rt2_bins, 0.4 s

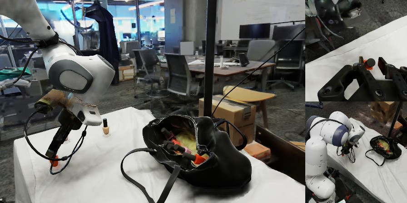R 367 220 67, -53 27 -80, 46 89 -1, 38. Camera 319 -477 421, 51 80 -31, 84 -55 -4

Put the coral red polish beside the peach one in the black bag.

0 128 128 128 128 128 128 142
